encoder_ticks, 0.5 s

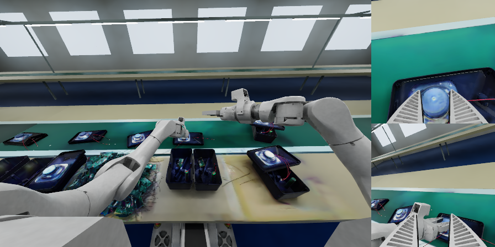R joints -60 -49 3 -131 103 -56 -30, 428 -86 346, 70 57 -42, 46 -82 -35, 52. L joints 38 8 30 -77 -42 52 29, 598 57 66, 71 -11 -70, -16 -99 -1, 46. Base. Camera -116 28 654, 83 2 -56, 1 -100 -2
1363,1496,2079,559,3219,1416,1710,52,2480,2145,2385,1177,1574,2642,2373,46,0,0,2048

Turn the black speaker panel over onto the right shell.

1363,1496,2079,559,3219,1416,1710,54,2465,2137,2344,1107,1538,2736,2427,1,0,0,2048
